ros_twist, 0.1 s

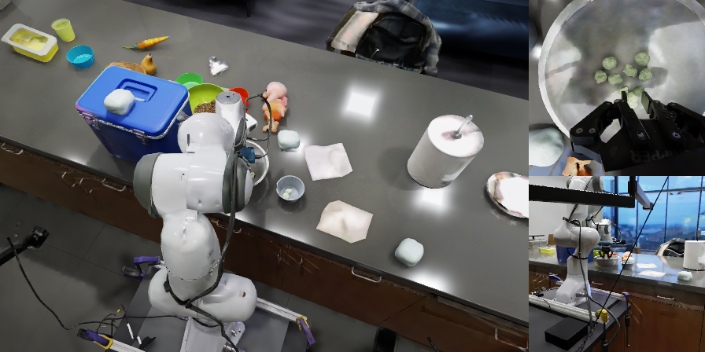R 506 124 41, -2 0 -100, -29 96 0, 32. Camera -138 -203 1141, 49 16 -86, 32 -95 0

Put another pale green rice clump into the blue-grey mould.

twist: {linear: {x: 0.001, y: -0.004, z: -0.003}, angular: {x: 0.00, y: 0.00, z: 0.00}}
gripper: {position: 0.032}
